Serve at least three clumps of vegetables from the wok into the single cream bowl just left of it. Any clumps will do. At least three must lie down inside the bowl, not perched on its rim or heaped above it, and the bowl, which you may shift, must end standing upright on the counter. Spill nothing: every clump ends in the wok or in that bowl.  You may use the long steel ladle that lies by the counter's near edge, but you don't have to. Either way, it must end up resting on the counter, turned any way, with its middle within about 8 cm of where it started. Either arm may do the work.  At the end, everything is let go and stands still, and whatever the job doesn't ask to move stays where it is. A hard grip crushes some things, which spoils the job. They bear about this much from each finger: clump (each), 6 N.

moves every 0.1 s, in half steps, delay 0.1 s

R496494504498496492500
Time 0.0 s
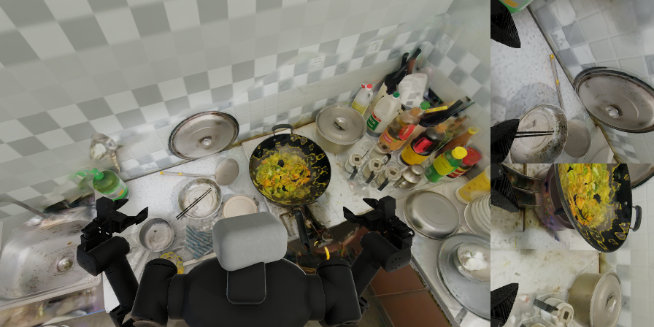C560 R613767355471560575593499537093e579759253 L391768357530558576593499464093e419757247

R490488507497490486500
R477476517495478472494e563478475
R469470522494470462494e590466473
R461468524490464455490
R459470528488462455493
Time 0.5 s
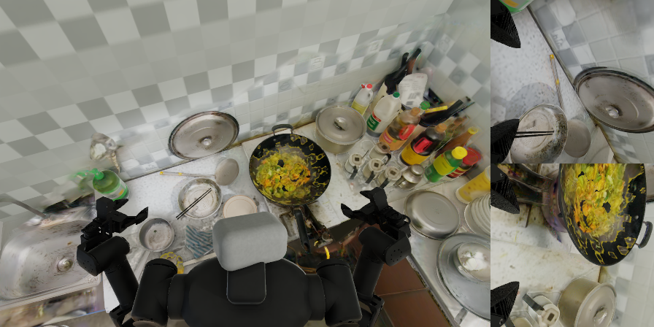C560 R609761359475570567582478553087e592753252 L391768357530558576593499464093e419757247

R454470532488458455491
R454470536488458457494e608424534
R452474538488456459492e610410546
R454478536486454459494
R450486538486454463491
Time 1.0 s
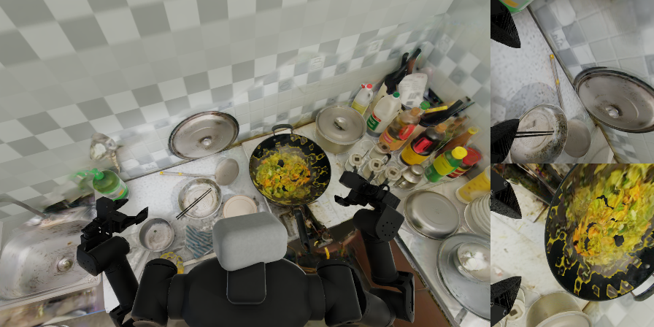C560 R597755367482585550544462581076e615736262 L391768357530558576593499464093e419757247

R448486541486454465493
R446490543484452467491e545400590
R446492547484452469494e527408597
R447498551484452469492
R437504555483450473494
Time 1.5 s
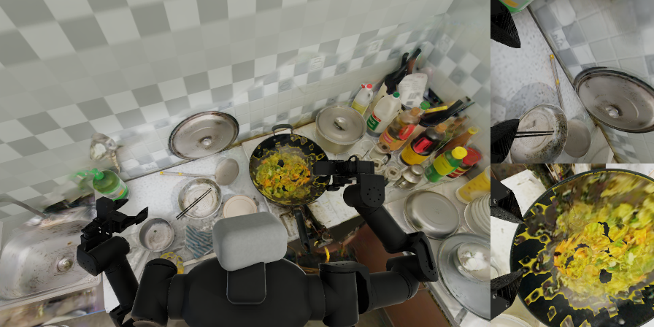C560 R584753378490595530495469595065e622718285 L391768357530558576593499464093e419757247

R429510562483450477491
R427514566483452479494e440474613
R431516559483458483493e443464599
R443512551485462485495
R460510536488474491500
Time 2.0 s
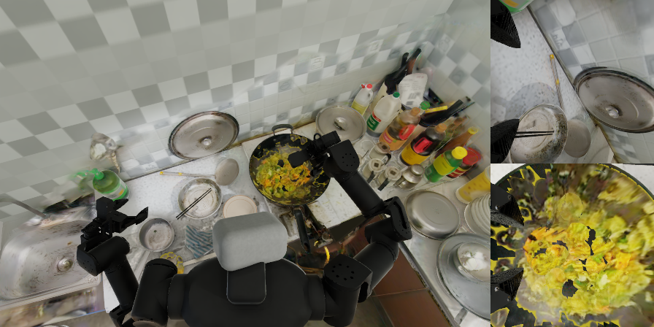C560 R567758392498599513452488587054e610713308 L391768357530558576593499464093e419757247

R473506525492484496500
R491502512496494498500e493474518
R496500504e506478506
R506498500
hold
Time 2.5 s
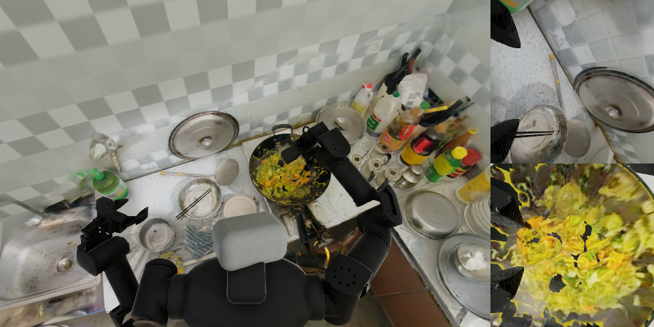C560 R564758395499600509446492584053e605710315 L391768357530558576593499464093e419757247

hold
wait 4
R497510512506490496500
R493522526510480493500
R488544547517462483500
R481560567525446475500e475488525
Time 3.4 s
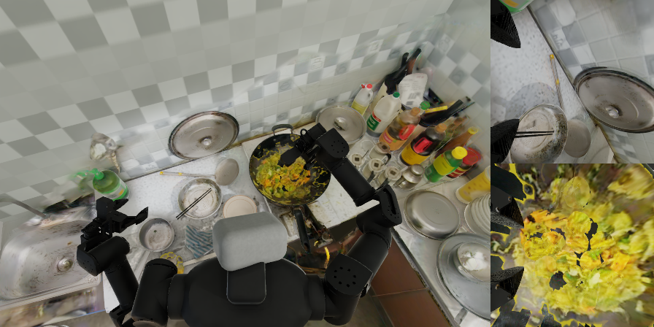C560 R563762401503598518433488574053e603709316 L391768357530558576593499464093e419757247

R479564565521448473500e471486527
R487556559517454471500
R488538543513468479500
R493526526509480486500
R497510514504492494500
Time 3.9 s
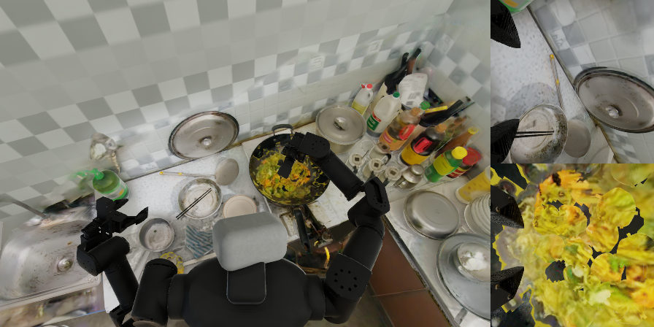C560 R559774414512592536410495544053e598708321 L391768357530558576593499464093e419757247

R496504504
hold
hold
hold
hold
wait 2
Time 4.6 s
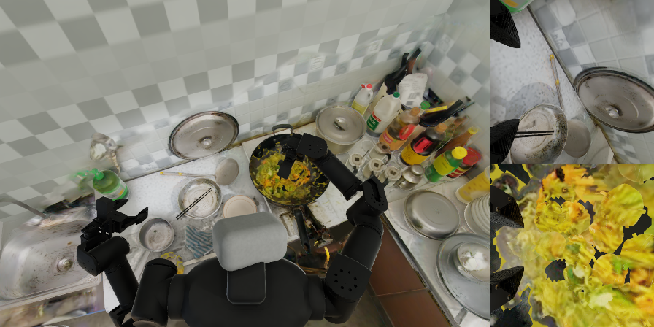C560 R559775414513592537410495543053e596708322 L391768357530558576593499464093e419757247

hold
R502506500
R504510502
R506522506498500498500
R508534508
R506534508
R506530508
R502522506
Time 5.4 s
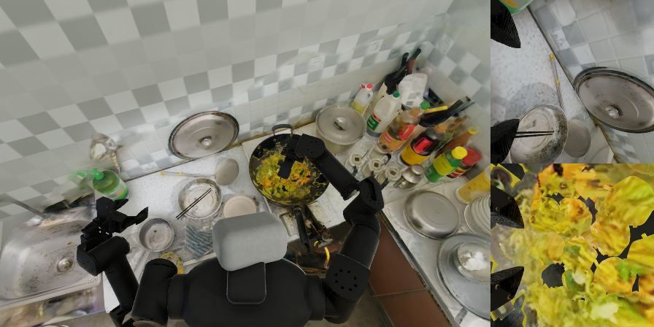C560 R560781417514592536410496543053e594709323 L391768357530558576593499464093e419757247

R502516502
R500506500
R498502498
R498496498500498500480
R498494496500500500480
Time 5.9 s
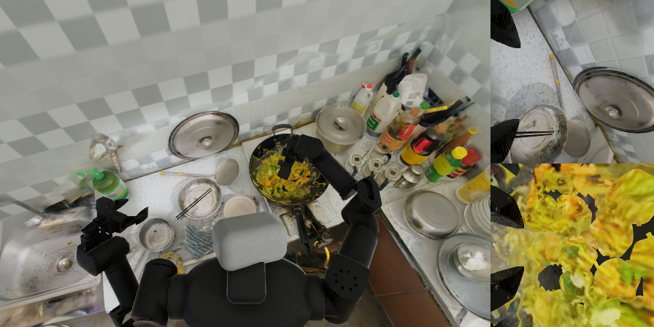C560 R560783417514592536410496543049e593709323 L391768357530558576593499464093e419757247

R500494496500500500484
R502496500500500500494
hold
hold
hold
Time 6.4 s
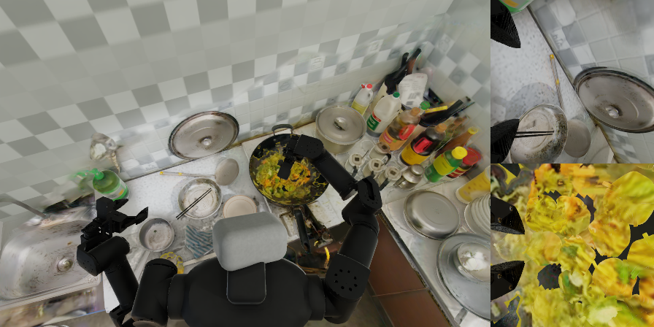C560 R560782417514592536410497543035e594709323 L391768357530558576593499464093e419757247

R498480492
R495462484
R472428467500506506500
R452406450498512508500
R421408434495516514500
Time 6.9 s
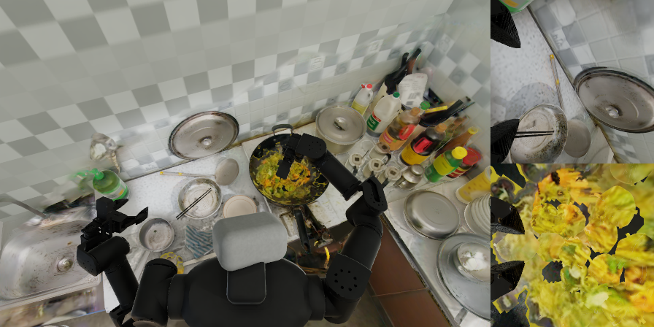C560 R555769410514593533412496548035e596709322 L391768357530558576593499464093e419757247

R404422427493522518500
R390442418491526518500
R380454414491524518500
R379472408491522516500
R383482406493520514500e465478526
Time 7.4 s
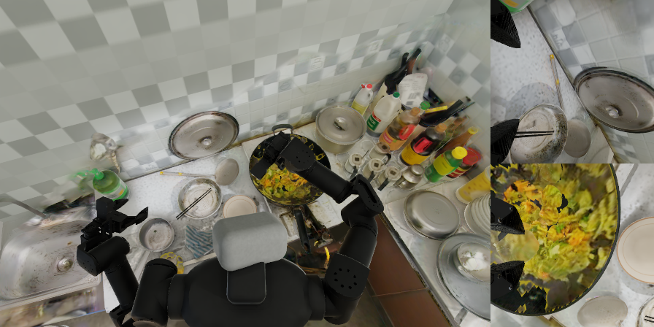C560 R530755390507597524429488569035e591709324 L391768357530558576593499464093e419757247

R383494402494518510500
R389496402496516506500
R389514402494514506500
R393526404492514506500
R422574426490510503500
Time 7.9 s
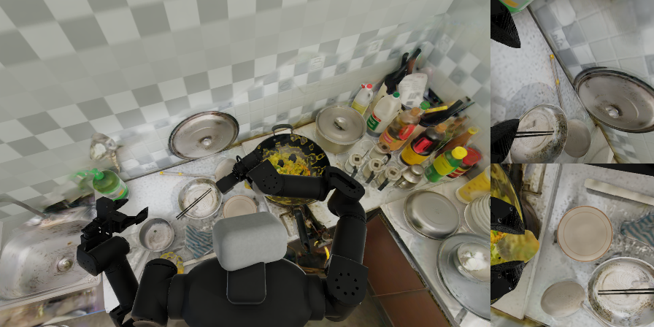C560 R502757366502599516444488582035e578706330 L391768357530558576593499464093e419757247

R447612449490506499500
R479644471490506497500e471552488
R493648486490502497500e483550485
R506630494492500496500
R504612494492500496500
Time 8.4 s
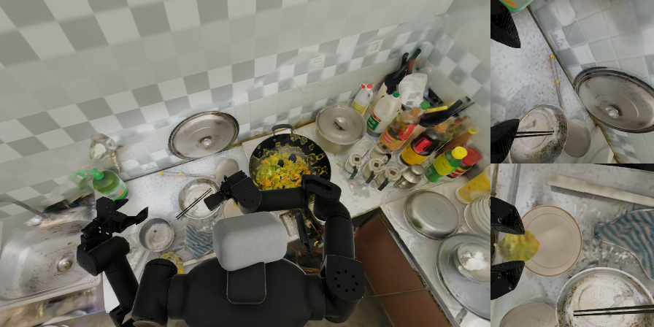C560 R495787360502599510447493584035e569714329 L391768357530558576593499464093e419757247

R500578492
R500552494
R498524496
R500510496
hold
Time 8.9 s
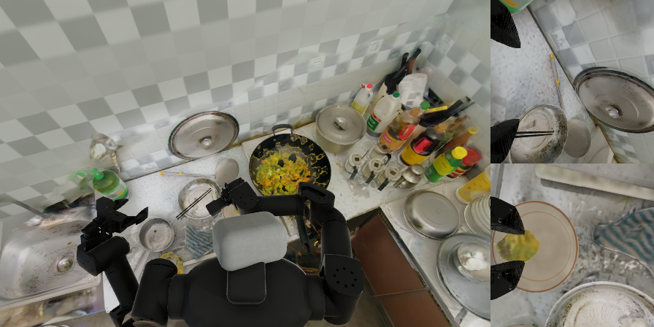C560 R495798359504600507446496584035e567721326 L391768357530558576593499464093e419757247

hold
R500514500
R500526502
R500554500
R500572500
R502576496498502498500
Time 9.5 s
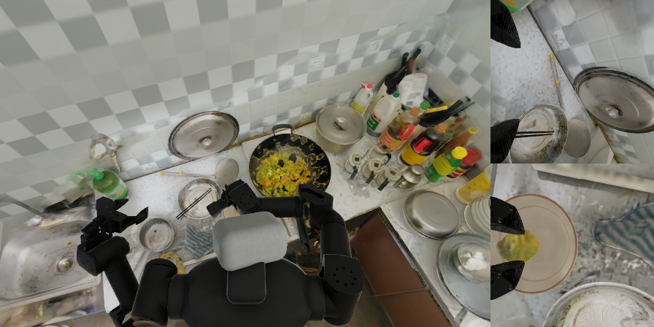C560 R495807360503600508446495584035e566724325 L391768357530558576593499464093e419757247

R502568496
R500548494
R502534494
R498514498500500500517
R498504498500500500517
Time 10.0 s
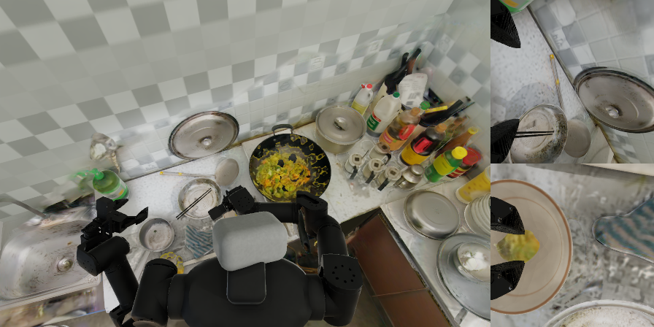C560 R495818360504600508447496585037e564729322 L391768357530558576593499464093e419757247

R498500498500500500514
R500500498500500500506
hold
hold
hold
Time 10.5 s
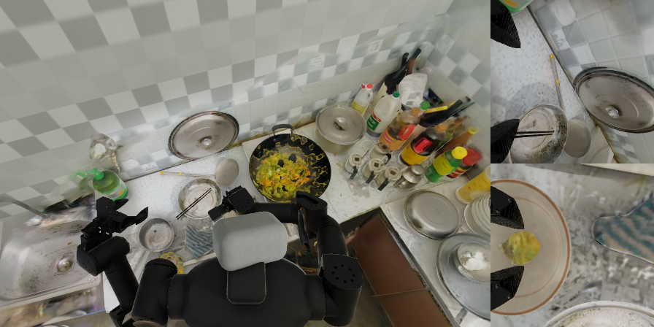C560 R495818360504600508447496585051e564728322 L391768357530558576593499464093e419757247

hold
R500480500
R500460500
R500418504
R502386506
R495360512506500502500
R497354512508500502500
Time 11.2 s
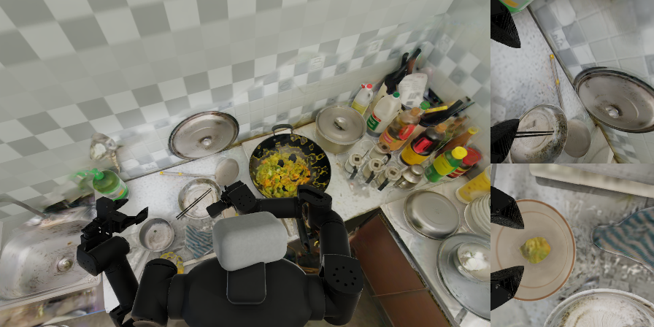C560 R495797358505600507448497585051e567720327 L391768357530558576593499464093e419757247

R497350510510498505500
R499350510510498505500
R515354519510500503500
R529360529510502503500e533396518
R569400552508506498500e562410505
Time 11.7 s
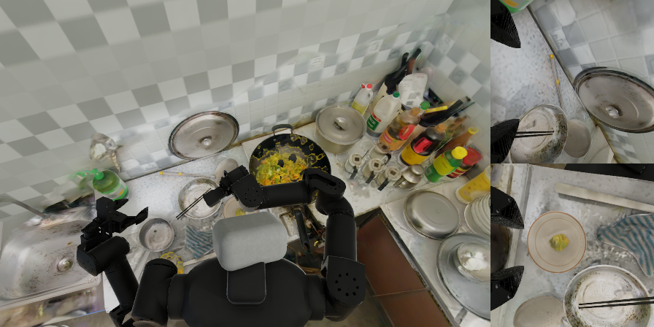C560 R498763360503599512448491585051e574703331 L391768357530558576593499464093e419757247

R600430573510506497500
R622470578506510494500
R622488578506510494500
R624504578504512494500e572474472
R624510576502512492500e561472473
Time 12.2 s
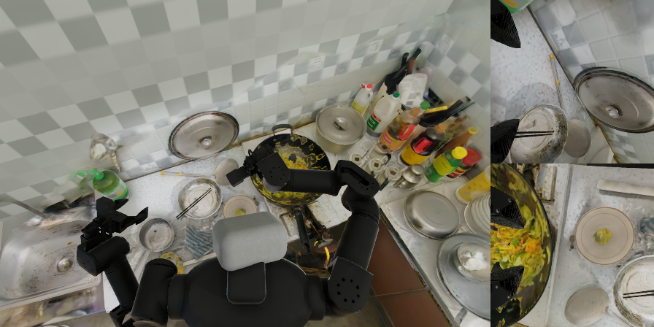C560 R525755378508598517452488587052e590692328 L391768357530558576593499464093e419757247

R626522576501514490500
R622536574499514490500
R619554568497514488500
R613566562495514488500
R590572549495512490500
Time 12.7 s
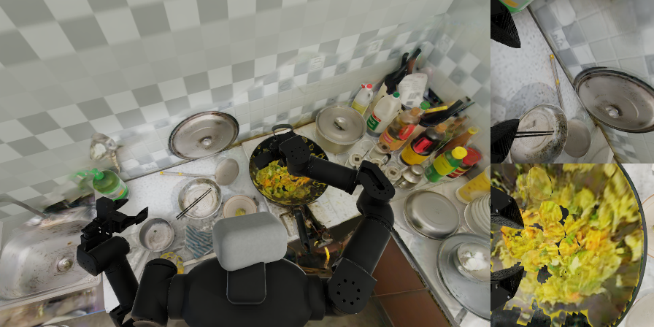C560 R554765396519597515460494591052e598692324 L391768357530558576593499464092e419757247

R568570538496510492500
R535554520498504496500
R522540509
R506520504
R502508502
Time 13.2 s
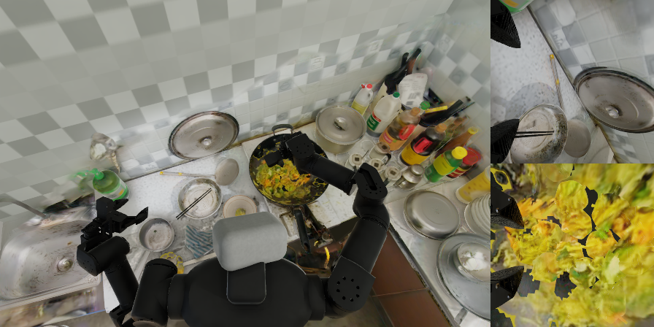C560 R564777401523597512464497593052e596696325 L391768357530558576593499464092e419757247

hold
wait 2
R500504502
R500510504
R504524504
R506532506
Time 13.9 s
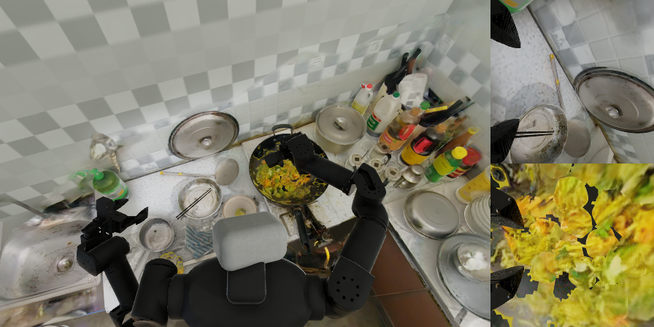C560 R564779403523597513464496593052e596697325 L391768357530558576593499464092e419757247

R508534502
R506530502
R506522502
R504516500
R502506500
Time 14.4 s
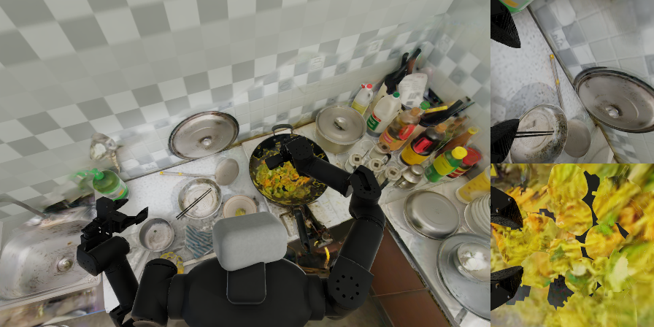C560 R566786403523597513464496593052e594700325 L391768357530558576593499464092e419757247

R500500500
R498494500502500500481
R498490498502500500481
R500492498500500502485
R504496500500500500494
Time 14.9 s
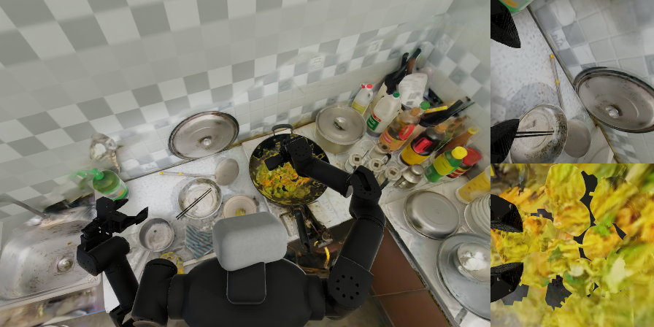C560 R565785403522597513463496593035e595700325 L391768357530558576593499464092e419757247

R504498502
R502498502
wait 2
R502498500500500500505
R502498500500500500505
R500498500500500500496
R500500500500500500494
